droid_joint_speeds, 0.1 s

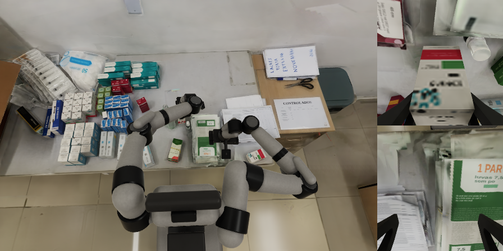R joints -4 72 -6 -141 -24 -50 -92, 314 -179 146, 1 1 -100, 1 100 1, 89. L joints -63 -1 -76 -64 -18 67 -79, 491 25 114, -5 25 -97, -99 -16 1, 49. Camera -41 -17 1161, 40 0 -91, -2 -100 -1

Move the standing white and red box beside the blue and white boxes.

[0.00, 0.00, 0.00, 0.00, 0.00, 0.00, 0.00, 0.01, 0.04, -0.02, 0.00, 0.03, -0.01, -0.02, 0.02, 0.49]
